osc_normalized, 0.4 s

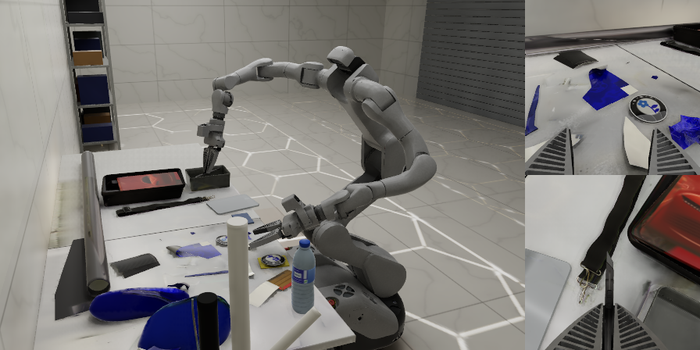R 529 -288 122, 28 15 -95, 46 -89 0, 9. L 502 303 58, 80 -40 -44, -44 -90 1, 89. Camera 976 1689 831, -32 -88 -34, -94 34 0

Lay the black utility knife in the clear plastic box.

[-0.053, -0.279, -0.018, -0.008, 0.004, -0.112, 0.90, 0.121, -0.243, -0.014, 0.018, 0.039, 0.102, -0.49]
